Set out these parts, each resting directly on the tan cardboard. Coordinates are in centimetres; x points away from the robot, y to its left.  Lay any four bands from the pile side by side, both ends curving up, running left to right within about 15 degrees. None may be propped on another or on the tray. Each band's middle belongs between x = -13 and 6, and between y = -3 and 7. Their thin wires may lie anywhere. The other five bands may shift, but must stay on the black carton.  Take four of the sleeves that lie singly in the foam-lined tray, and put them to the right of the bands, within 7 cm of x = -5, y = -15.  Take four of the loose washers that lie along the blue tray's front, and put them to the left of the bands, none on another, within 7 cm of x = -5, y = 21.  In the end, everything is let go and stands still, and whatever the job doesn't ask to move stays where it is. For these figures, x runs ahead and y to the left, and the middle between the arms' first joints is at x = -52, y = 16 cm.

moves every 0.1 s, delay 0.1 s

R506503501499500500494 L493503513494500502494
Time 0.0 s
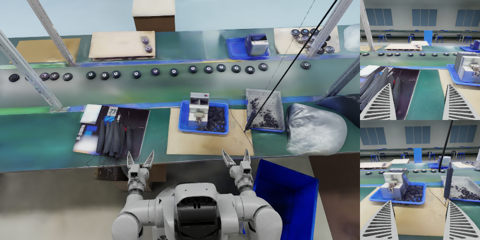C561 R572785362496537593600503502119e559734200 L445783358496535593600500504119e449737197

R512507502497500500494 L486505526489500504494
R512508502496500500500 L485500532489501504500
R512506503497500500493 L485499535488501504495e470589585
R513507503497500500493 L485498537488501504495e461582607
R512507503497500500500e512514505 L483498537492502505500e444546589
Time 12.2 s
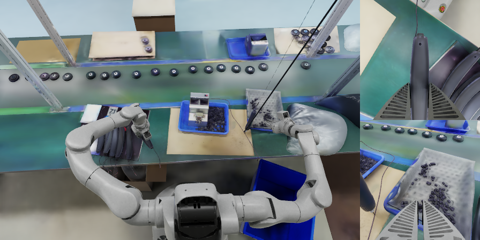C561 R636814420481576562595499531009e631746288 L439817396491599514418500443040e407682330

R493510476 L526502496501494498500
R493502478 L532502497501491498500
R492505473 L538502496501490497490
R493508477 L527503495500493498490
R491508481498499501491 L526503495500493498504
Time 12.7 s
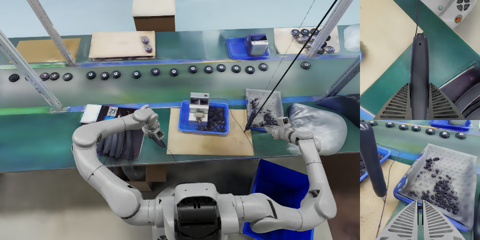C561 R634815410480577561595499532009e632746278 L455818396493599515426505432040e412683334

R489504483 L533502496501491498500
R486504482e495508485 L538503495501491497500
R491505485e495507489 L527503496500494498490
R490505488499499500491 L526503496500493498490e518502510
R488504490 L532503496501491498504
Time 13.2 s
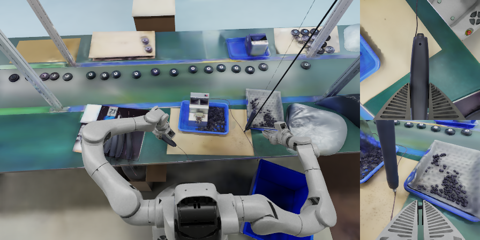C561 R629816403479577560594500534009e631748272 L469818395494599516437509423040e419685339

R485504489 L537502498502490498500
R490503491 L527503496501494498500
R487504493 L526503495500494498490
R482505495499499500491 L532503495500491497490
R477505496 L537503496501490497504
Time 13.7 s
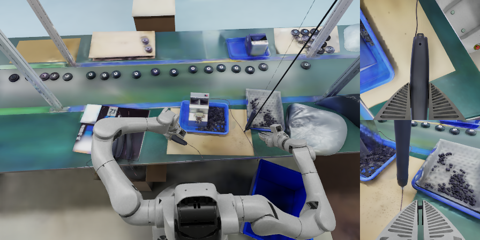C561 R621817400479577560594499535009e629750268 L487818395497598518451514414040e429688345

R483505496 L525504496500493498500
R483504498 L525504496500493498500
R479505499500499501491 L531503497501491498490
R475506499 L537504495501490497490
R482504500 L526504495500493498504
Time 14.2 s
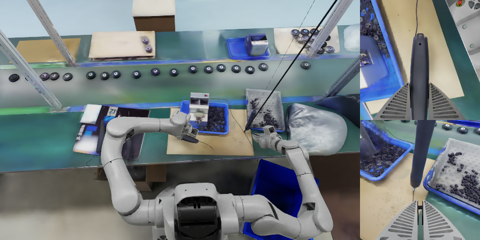C561 R612820399477578559593499537009e627753268 L503819395498598520465518408040e439694349

R482505500 L525505495500493498500
R480507500 L532503497500491498500
R477508499499499500491 L535504495500491497490
R483505500 L526504495500493498490
R487505500 L521505495499494499504
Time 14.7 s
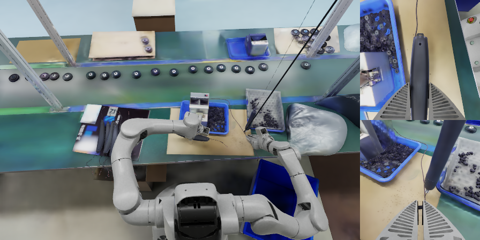C561 R603823399477578558593499538009e625756268 L517820394500598520478520404040e450701350

R488506499 L520503497500494498500
R488506498 L519502497500495498500
R490505499 L514503496499496499490
R492504499 L512502497500497499490
R494503499 L510502498500497499504
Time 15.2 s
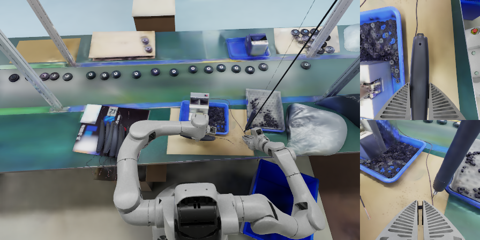C561 R598825399477578559593499538009e623758268 L526820394501598521486521403040e457705351

R495503498 L507502498
R495503498 L506501499500498500500
R495503498 L506500499500498500490
R496503498 L506501499e507495499
R496503498 L506501499500498499504e506494499
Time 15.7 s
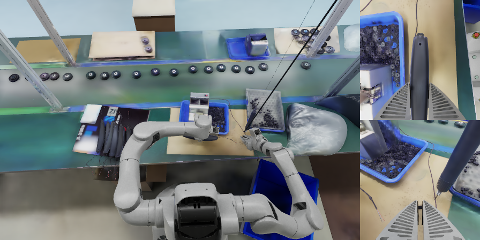C561 R596826399477578559593499538009e623759268 L529821393501598520490520403040e460706350

R496502498 L505498502
R497501498 L503498502
R498501498 L501499502500500500490
R499502498
R499502498 L500499500500500500504
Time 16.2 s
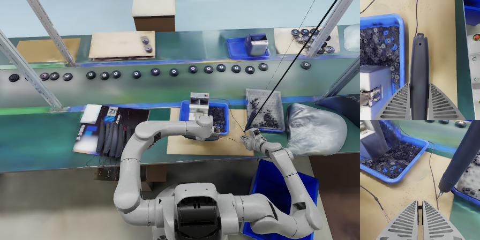C561 R595827399477578559593499538009e622759268 L530821394501598521491521403040e462705350

hold
hold
L500500500500500500490
hold
R500501501 L501507503500500500504
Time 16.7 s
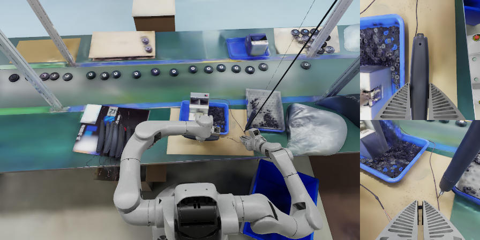C561 R595827398477578558593499537009e622759268 L530821393501598521491521403040e462705350

R500502502 L501514505
R500503502 L502518505
R500502503 L503518505500500500490
R500502504 L503516505
R500501505 L503514505500501500504
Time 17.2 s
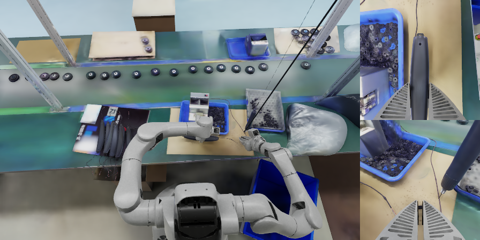C561 R595829398477578557593500537009e622760269 L531828395501598520491520402040e465708350

R501501505 L503512505e506500499
R501501505 L502510504e506498499
R502501505 L503506504501500499490
R502500505 L502504503
R502500505 L501504501500500500504
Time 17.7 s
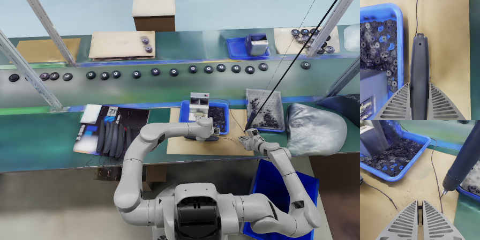C561 R594830399477578557593500537009e622760270 L531832397501598521490521403040e467708349

R501500505 L501503503
R501500504 L501502503
R502500504 L501501503500500500490e505492499
R502500504 L501500504e506491499
R502500504 L501498505500500500504
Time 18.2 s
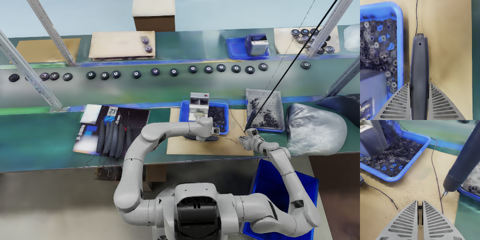C561 R594831400477578557593500537009e621760270 L532833398501598520490520403040e468708349

R502499504 L501499506
R502499504 L501499506
R501499503 L501498507501500499490
R501499503 L502498508
R501500502 L502498509502501500504e504494499
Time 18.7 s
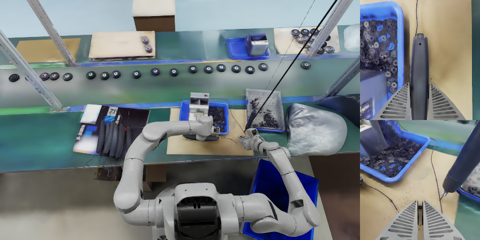C561 R594831401477578558593500537009e621760271 L532833398501598519491519402040e470706349

L502497510e505492499
R500500501500500500514 L502496512
L502496512
R500500500500500500512 L501496512502500499490
L500496512
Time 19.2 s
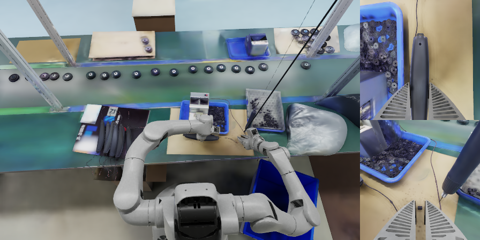C561 R594831401477578558593500537021e621760271 L532833399501598518490518402040e471705349

L500497511502500500504
L500497510
L499497510503500500500
L499497510503500500500
L499497510
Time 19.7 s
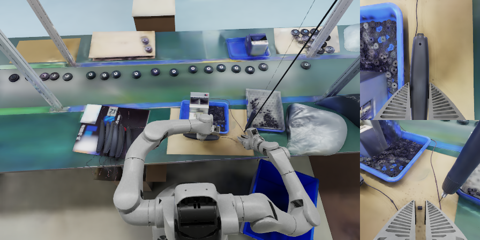C561 R594831401477578558593500537021e621760271 L532833399501598518490518402040e472704349

L499497510
L499497510503500500490
L499497510503500500504
L499497510
L499497510
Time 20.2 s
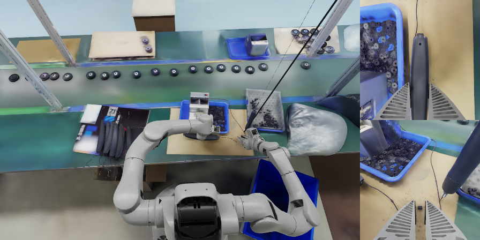C561 R594831401477578558593500537021e621760271 L532833399501598518490518402040e471704349

L499497510
L499497509502499500490
L499497509
L498499506502499500504
L497501502
L497501500
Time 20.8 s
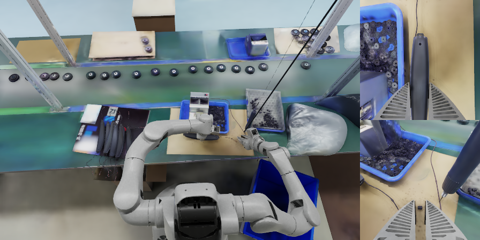C561 R594831401477578558593500537021e621760271 L532833399502598519490519402040e471705349

L497502498502498500500
L497502499501498500514
L498502499500499500506e501498500
Le502497500
hold
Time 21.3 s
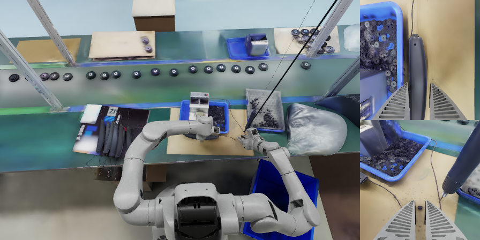C561 R594831401477578558593500537021e621760271 L532833399501598521492521403046e470705349

hold
hold
L499499501503500500500
L499497501507500500500
L498494500512500499504
L498492499517500498505
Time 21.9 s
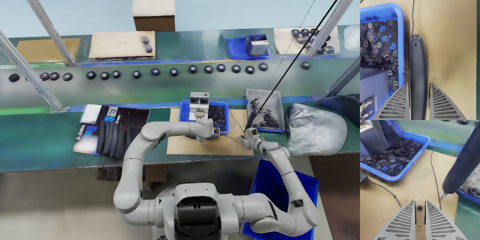C561 R594831401477578558593500537021e621760271 L532831400502595530492530405045e467707349

L496494497519500498507
L495497496518500498506e492510500
L497496497515500498500
L499495498513500499500
L499499497506501500500
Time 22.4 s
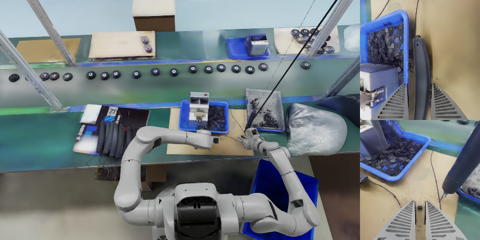C561 R594831401477578558593500537021e621760271 L531829400503584555494555417052e462713349

L501500496
L502499498
L501498500
L501498500
L501499499
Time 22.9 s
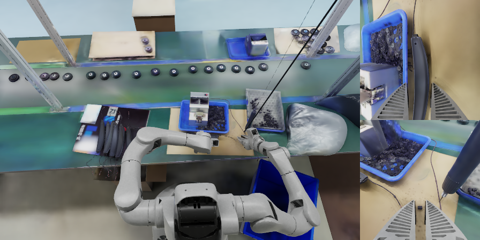C561 R594831401477578558593500537021e621760271 L531830399504583555493555417052e462714349

hold
hold
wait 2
R502496498 L501500502
R504492497 L501500505
R504491495 L501499508
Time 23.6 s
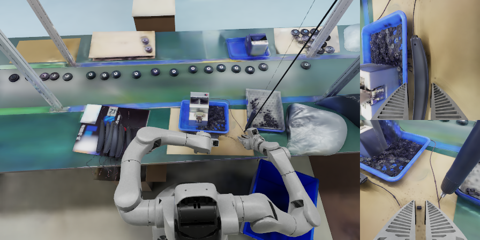C561 R596829401478578559593499537021e622760270 L531830399504584555492555417052e462713349

R502491494 L502498510e510481500
R508488494499501501500 L502498510e513478500
R515485494 L504494513
R500500500500500500500 L500500500
R500500500 L500500500500500500500
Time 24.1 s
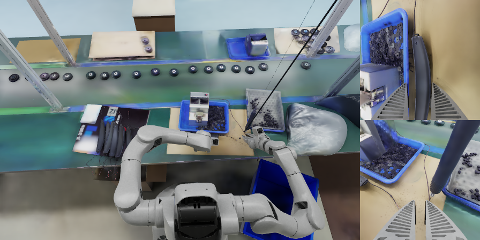C561 R600824400478578559593499536021e624758269 L532829401504583555493555417052e464711350

R502494502 L497506495
R504494502 L498502502
L498501499
L497502499
L498502498
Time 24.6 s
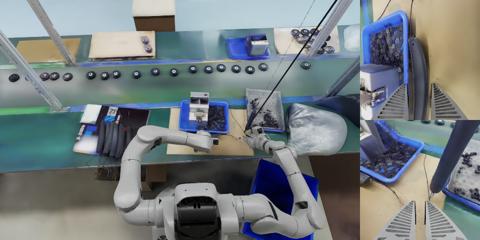C561 R600824400478578559593499536021e624758269 L532830400504584555492555417052e463712349

L498501499
L498501499
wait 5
L499499500502500500500
L499498501505500499500
L498499500506500499500
